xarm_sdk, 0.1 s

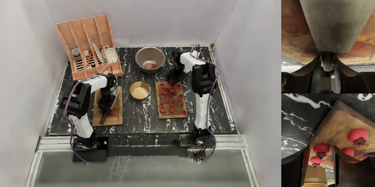R 395 -204 32, -2 0 -100, -86 -50 1, 42. L 193 231 31, -22 7 -97, -27 -96 -1, 21. Camera -203 23 971, 48 -1 -88, -4 -100 -1
right.set_servo_cartesian([394.8, -203.6, 32.1, 179.2, 0.8, -59.8])
right.set_gripper_position(395)
left.set_servo_cartesian([192.9, 231.4, 31.5, -179.6, 13.2, -15.6])
left.set_gripper_position(200)

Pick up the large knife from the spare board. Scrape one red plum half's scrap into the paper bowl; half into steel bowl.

right.set_servo_cartesian([394.0, -203.6, 29.1, 179.3, 0.6, -59.3])
right.set_gripper_position(393)
left.set_servo_cartesian([197.5, 230.3, 42.6, -178.3, 11.5, -16.5])
left.set_gripper_position(0)
